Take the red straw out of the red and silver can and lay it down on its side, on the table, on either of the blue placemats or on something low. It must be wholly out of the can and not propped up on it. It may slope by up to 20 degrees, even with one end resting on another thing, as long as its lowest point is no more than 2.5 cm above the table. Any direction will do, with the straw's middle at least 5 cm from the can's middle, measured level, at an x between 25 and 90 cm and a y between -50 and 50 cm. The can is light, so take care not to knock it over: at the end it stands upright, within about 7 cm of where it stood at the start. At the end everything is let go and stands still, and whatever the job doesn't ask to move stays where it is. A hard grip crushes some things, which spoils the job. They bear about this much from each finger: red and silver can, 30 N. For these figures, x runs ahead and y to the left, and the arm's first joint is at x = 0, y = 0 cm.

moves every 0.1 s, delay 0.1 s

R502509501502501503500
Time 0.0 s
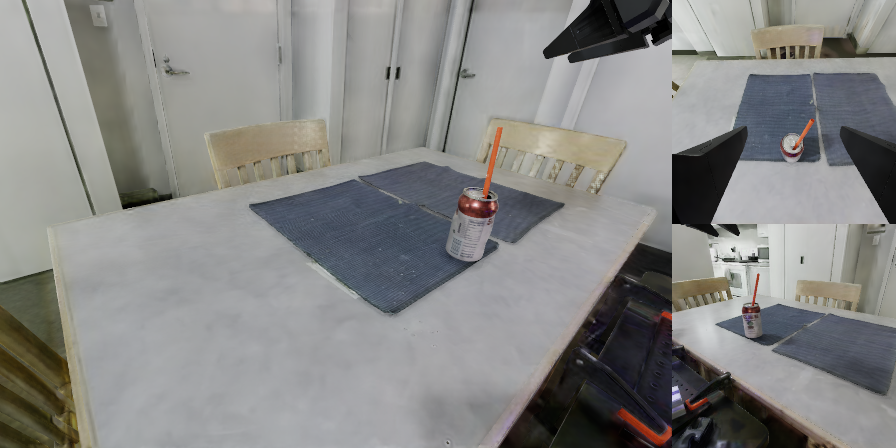C528 R573497362446560559575504566087

R503518502504502507500
R506533504508504513488
R507542505510505517488
R508551507512505519488
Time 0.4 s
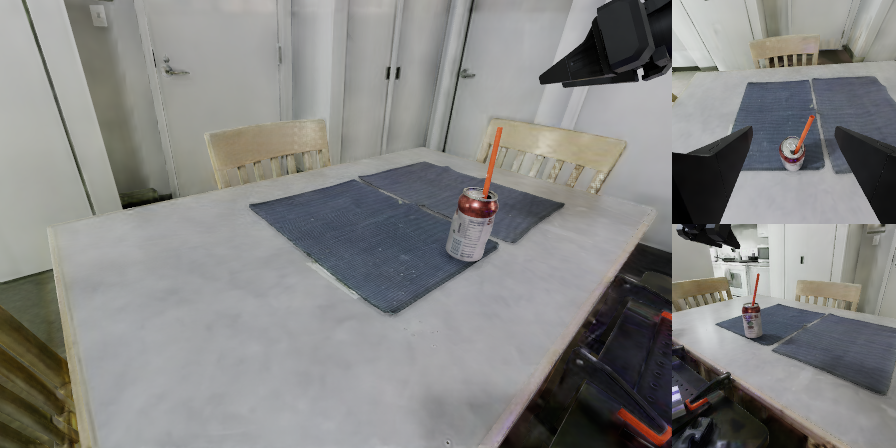C528 R575506363441548565577508563073

R509553508513506521495
R507548508511505519491
R505540508510505516500
R500526508506503509500
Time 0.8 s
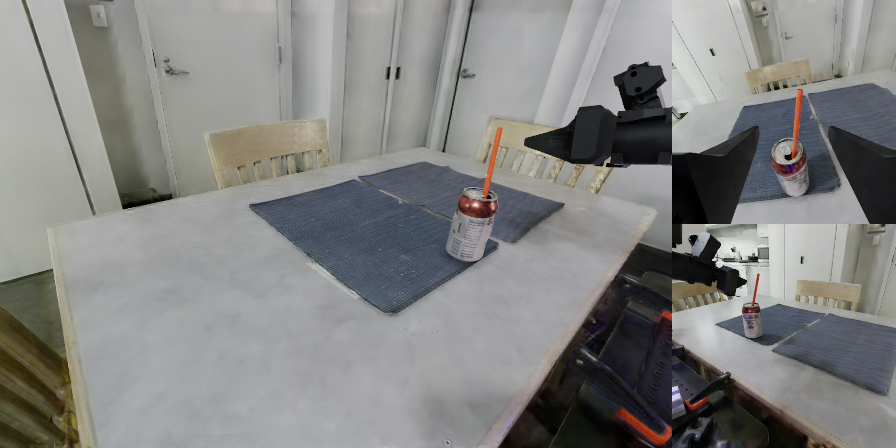C528 R578526367438521575578519559060

R498517508502501503500
R498508506
R499503502
hold
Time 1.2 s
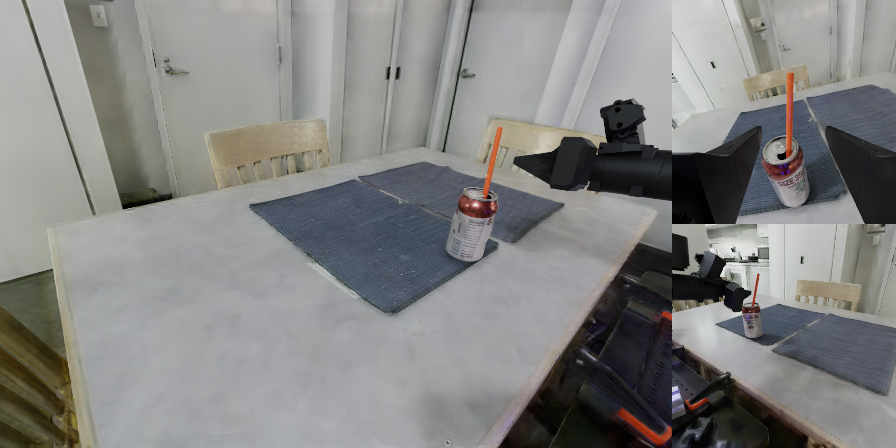C528 R578532369438515577578521558060

hold
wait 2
R493500508500499500489
R486500517500500500489
R481501522500500500478
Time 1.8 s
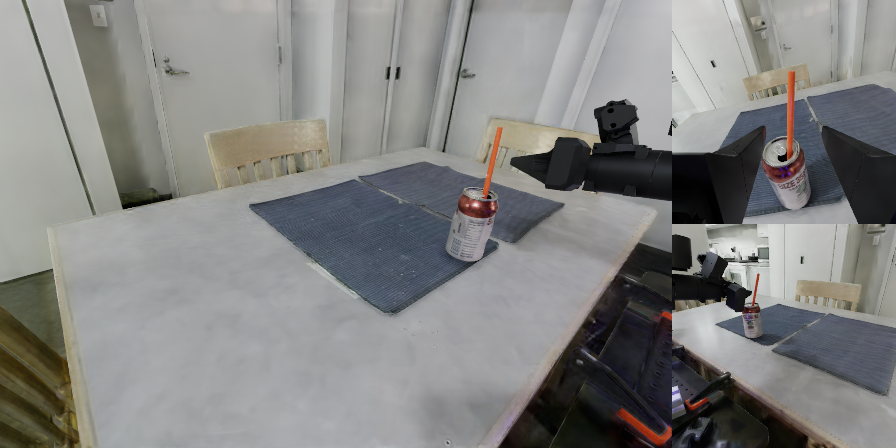C528 R576532371438515577578521559048

R481503523500500500486
R486503519500500500482
R489502513
R495501506500500500472
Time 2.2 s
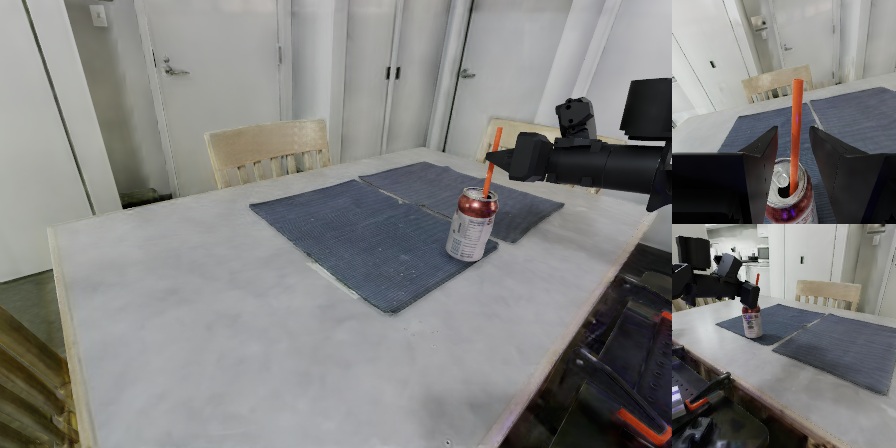C528 R569533379438515577578521559022

R499500503500500500485
R500500500500500500491
hold
hold
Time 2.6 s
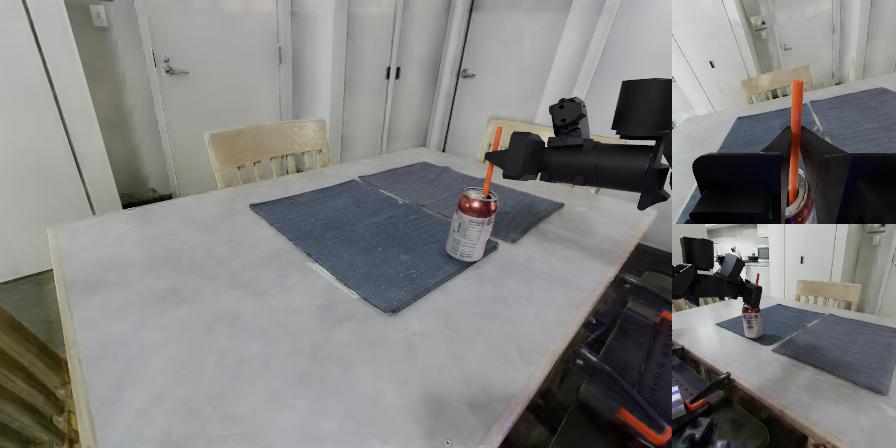C528 R569533381438515577578521559005

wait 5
R501491502
R501482504
R502465508500502500496
R503455510
R503449510500502499496
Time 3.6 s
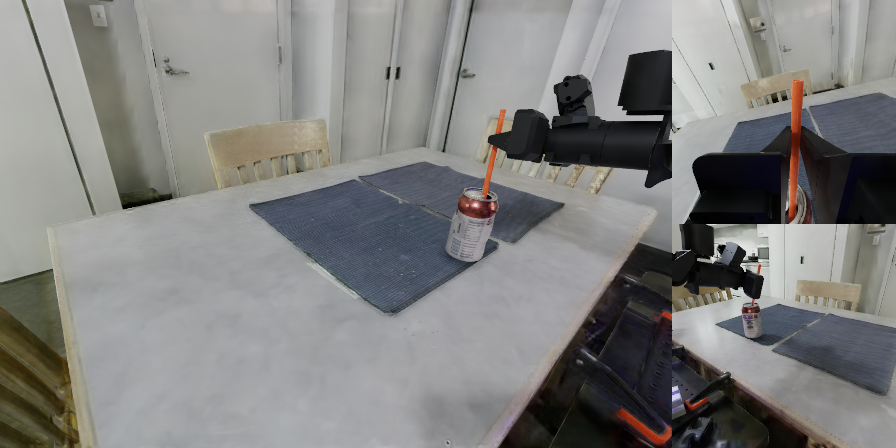C528 R569524383439515578579521558005

R504449510500503499496
R503453509
R503458509500502500496
R503468507
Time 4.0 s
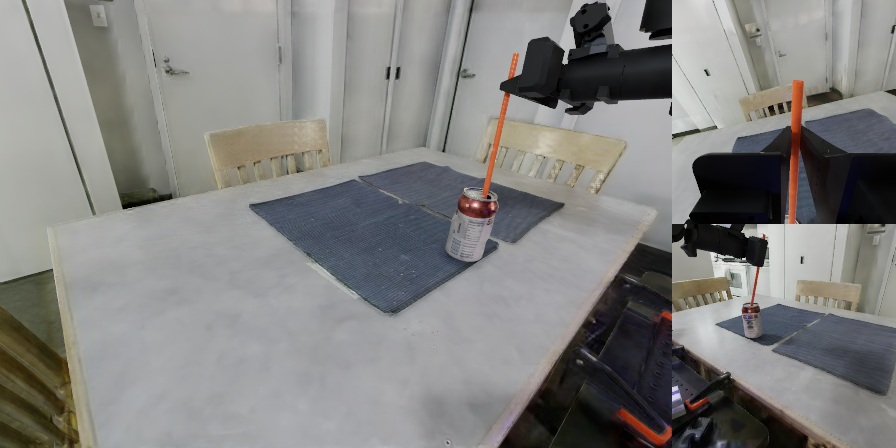C528 R570505387442516580581520555005

R502475505
R501487503
R500495500
hold
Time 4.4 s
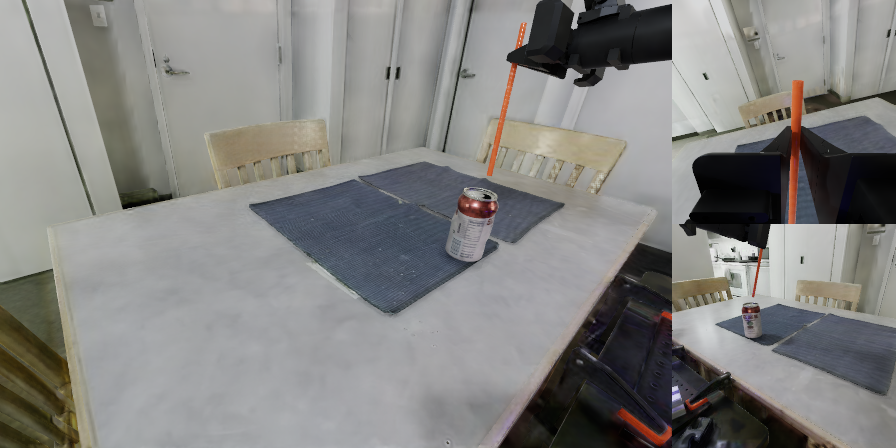C528 R571497389442516580581520554005

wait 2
R507503507496501497496
R513505514493501494496
R521519522487501490496
R525531526482501488496
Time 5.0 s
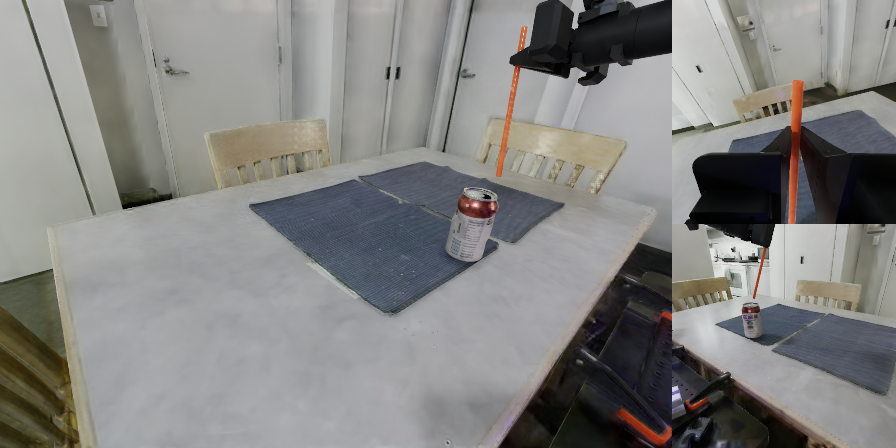C528 R576500394445528579583519552005

R526545525478501486496
R523553522477501485496
R518559517476501484496
R516560514476502484496
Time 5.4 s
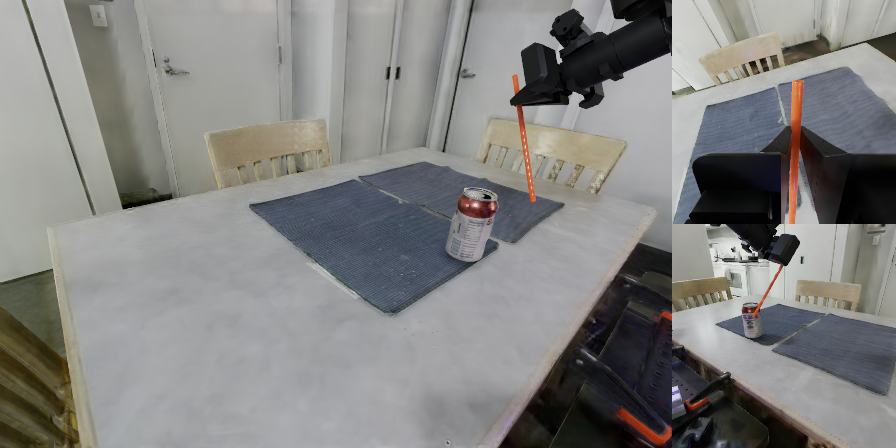C528 R584517402453557567587518545005

R513561511476502484496
R512562510477502484496
R510563508477502484496
R508562505477501484496
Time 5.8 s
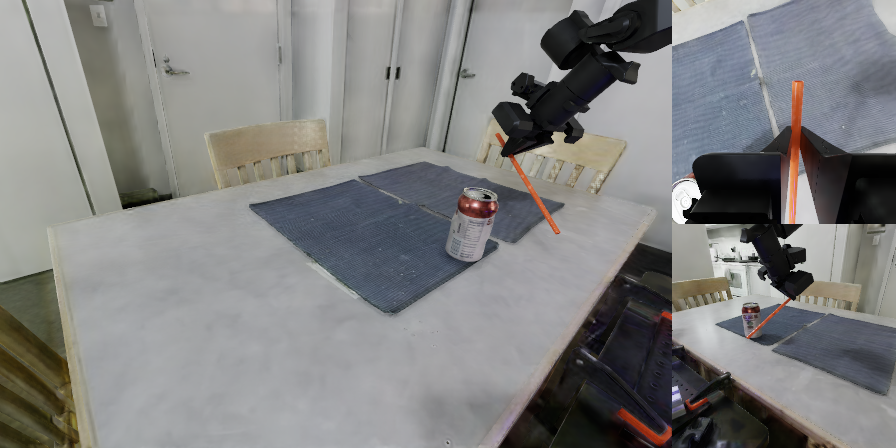C528 R590542406471585544592512538005

R506557503478501485496
R505552502480501487496
R503542501484501490496
R502534500487501491496
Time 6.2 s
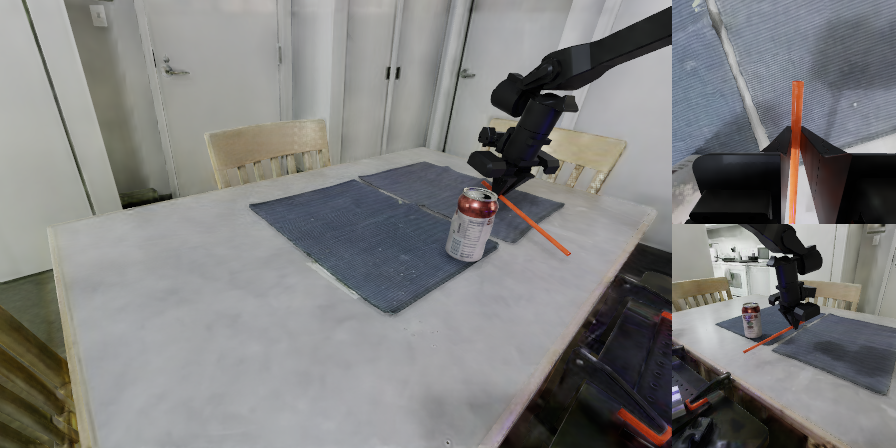C528 R592564406489598517593504535005

R501524501493501494496
R500519500497501497496
R500513500
R500508500
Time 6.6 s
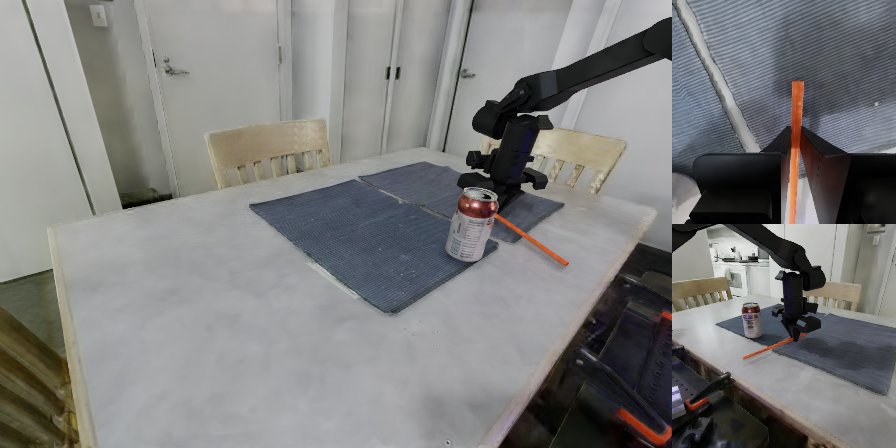C528 R592574406496600508594501534005

R500503500
hold
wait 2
R500500500500500500518
R500500500500500500518
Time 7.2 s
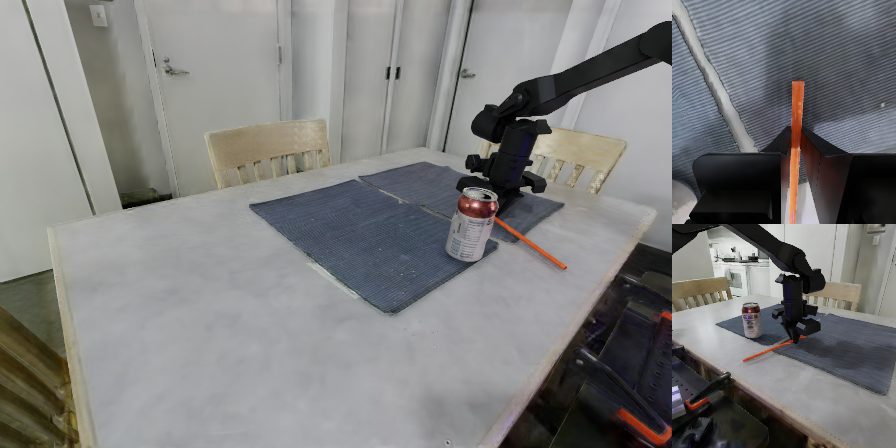C528 R592575406496600508594501534006

R500498500500500500526
R500496500500500500507
R500487500500500500515
R500479501500500500508
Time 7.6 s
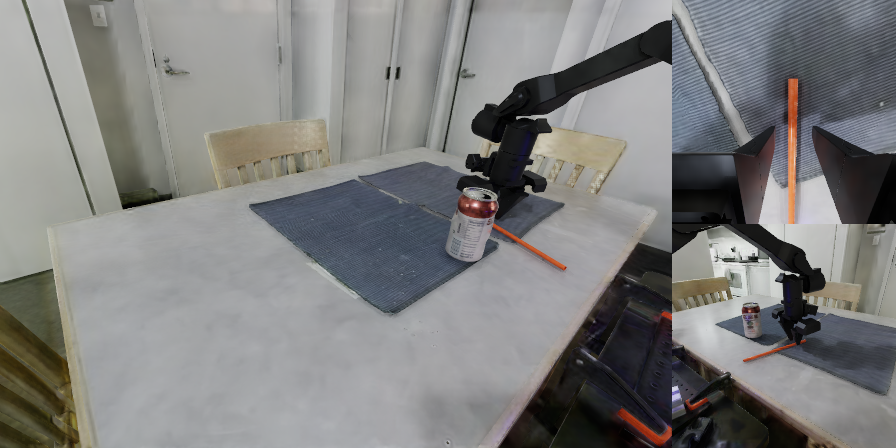C528 R592574406496600507594501534035

R500468501500500500514
R500463501500500500507
R500468500500500501505
R500477501
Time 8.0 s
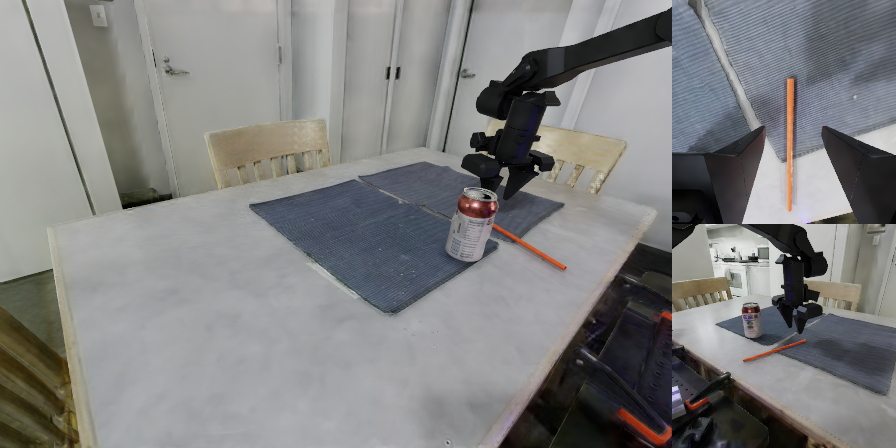C528 R592562406497600507594501534051

R500490500
R500496500
hold
hold
